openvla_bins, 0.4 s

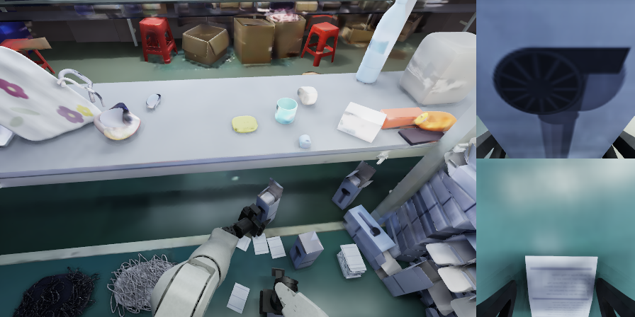R 127 520 822, -4 66 75, 100 9 -3, 70. L 105 246 1022, 71 -26 65, 66 58 -49, 73. Base. Camera 974, 2 -66 -75

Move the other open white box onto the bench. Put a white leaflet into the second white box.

135 127 131 130 131 128 171 129 128 128 128 129 128 184 128 128 128
